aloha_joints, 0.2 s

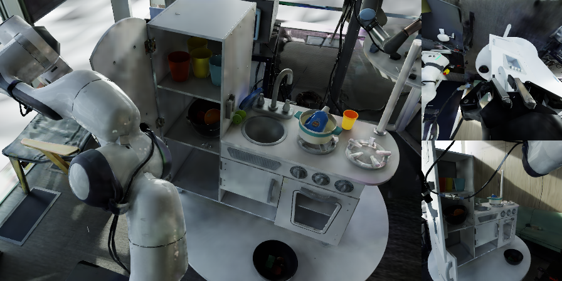R joints 29 33 45 -61 -46 64 132, 431 432 166, 14 -46 -88, 95 30 0, 39. Camera -215 -183 853, 68 26 -69, 36 -93 0
[0.498, 0.569, 0.791, -1.069, -0.798, 1.113, 2.310, 0.44]

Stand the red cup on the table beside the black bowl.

[0.588, 0.617, 0.763, -0.979, -0.824, 1.066, 2.351, 0.44]
